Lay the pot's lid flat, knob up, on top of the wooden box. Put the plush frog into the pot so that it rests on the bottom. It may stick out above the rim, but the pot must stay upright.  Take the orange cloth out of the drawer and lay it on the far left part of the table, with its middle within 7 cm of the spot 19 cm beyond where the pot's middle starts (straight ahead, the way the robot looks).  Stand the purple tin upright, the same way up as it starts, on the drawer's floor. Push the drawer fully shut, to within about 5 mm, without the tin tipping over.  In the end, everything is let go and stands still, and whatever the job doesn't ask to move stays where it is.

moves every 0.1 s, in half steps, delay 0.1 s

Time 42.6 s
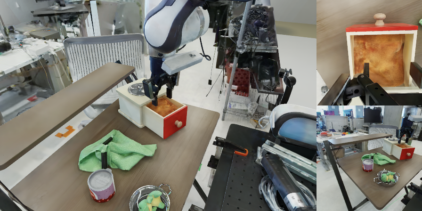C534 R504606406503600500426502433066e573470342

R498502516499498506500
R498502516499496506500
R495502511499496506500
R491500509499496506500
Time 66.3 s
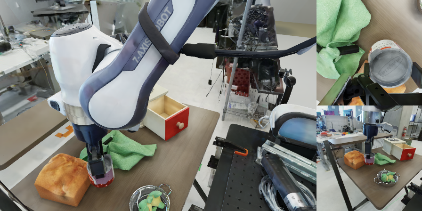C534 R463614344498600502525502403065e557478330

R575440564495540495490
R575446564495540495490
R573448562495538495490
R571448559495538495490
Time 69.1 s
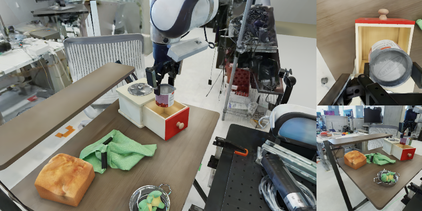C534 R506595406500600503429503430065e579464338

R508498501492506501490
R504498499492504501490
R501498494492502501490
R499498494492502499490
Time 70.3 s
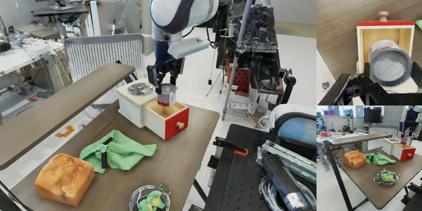C534 R507595407501600500427501432065e580464339

hold
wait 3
R496512503
R491526507
R491552507
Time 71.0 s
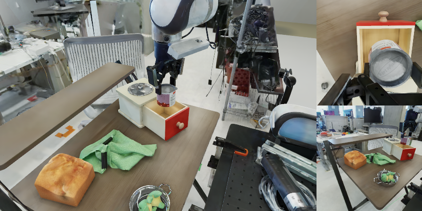C534 R507596407501600500427500432065e579465339

R491574509
R491586509
R491592511
R491584509
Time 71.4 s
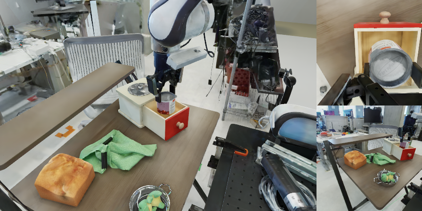C534 R507605407502600499427501432065e575469342

R491574509
R491560507
R493550507503502504490
R493536505503502504490
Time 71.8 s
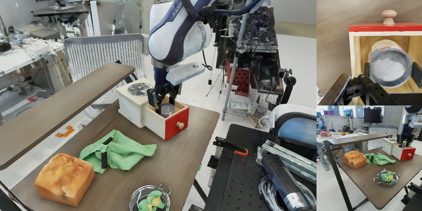C534 R507616407502600498427501432065e571474346

R493526505503500504490
R493514505503500504490
R493506507503500504490
R493502507503500504490
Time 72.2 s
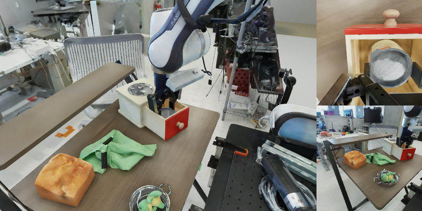C534 R507620406502600498427500432065e569476347

R493500507503500504490
R493500505503500504514
R496500503503500504506
R496502503504500502506
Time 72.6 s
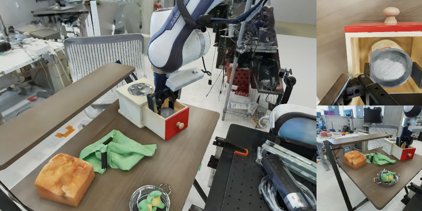C534 R506620407501600499426500432067e569476347

R500502500
R502488498
R504474497
R507452495
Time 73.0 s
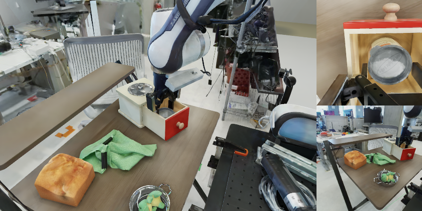C534 R506620408500600500426500432070e569476347

R507432493
R509426491
R516426486
R520440482
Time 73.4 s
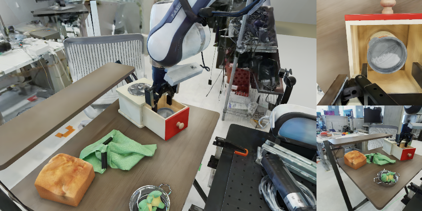C534 R504614409498600501426499432070e571474346

R523454481
R524470483497500494500
R522480483497500494500
R522484485499500494500
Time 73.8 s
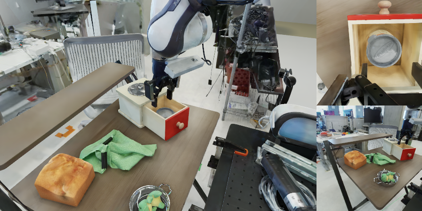C534 R504609408498600501426499432070e573471344

R520486486
R520484488
R518484488
R517484490
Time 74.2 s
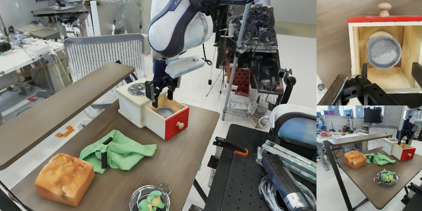C534 R505609408498600500426499432070e573471344

R513488494
R510492497
R506498501
hold
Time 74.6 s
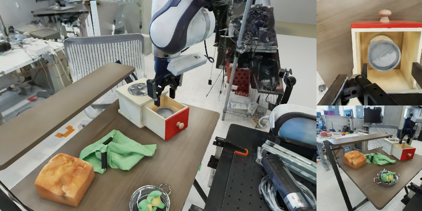C534 R506606406500600500427500432070e575469343

R500504502
R498504502
R496504501
R496504501
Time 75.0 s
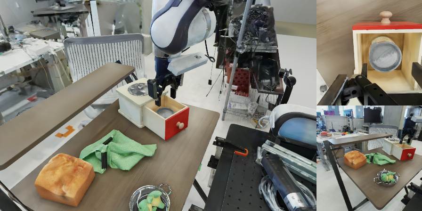C534 R507606406500600500426500432070e575469342

R496504503
R498504504
R498504504
R498504504
R509502491503500504500
R521502478507500507500
R539498459512500514500
R556492439518500518500
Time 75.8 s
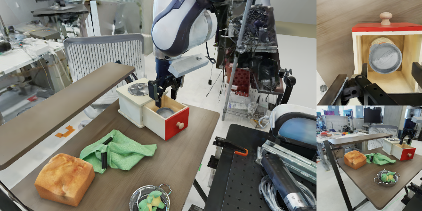C534 R508608406499600501426500432070e575468342

R568482424522500521500
R577474415524500521500
R573490418525500525500
R566510426525500527500
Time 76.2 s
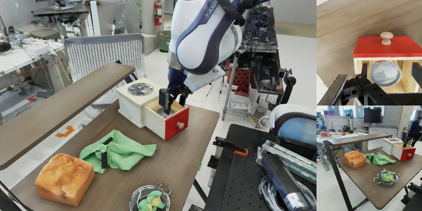C534 R515609398491599511426501432070e580464337

R538534456523500525500
R514552486521500523500
R479540524516500516500
R455530553511500509500
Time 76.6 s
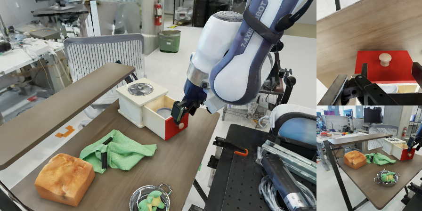C534 R521613391480596522426500432070e580463335

R438516573505500505500
R427504584503500504500
R425502585
R427504582
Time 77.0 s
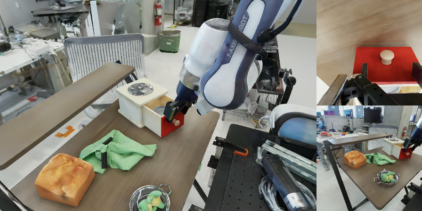C534 R514616398478594525426500432070e574467339

R432506572
R437508565
R445508556
R452508548
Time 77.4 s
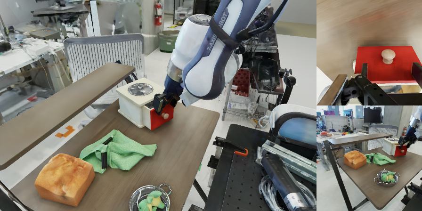C534 R506615408477594525426500433070e572471343

R456508545
R459506541
R465506536
R470504530
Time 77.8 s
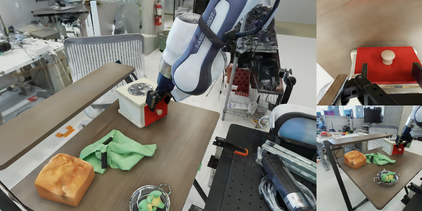C534 R500616414477594526425500433070e570474346

R479504522
R486504514
R491504509
R491502507
